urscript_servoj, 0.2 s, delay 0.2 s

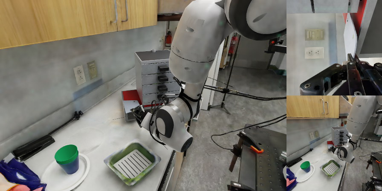R joints 29 48 -16 -122 -147 109 94, 684 23 107, 96 -26 -7, -6 3 -100, 4. Camera 241 512 545, 53 -70 -47, -80 -59 -3
servoj([0.5028, 0.8349, -0.2777, -2.1355, -2.5619, 1.8974, 1.6436])
rq_move(244)

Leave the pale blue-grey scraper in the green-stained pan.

servoj([0.5717, 0.6898, -0.3250, -2.2412, -2.5502, 1.9374, 1.6070])
rq_move(255)
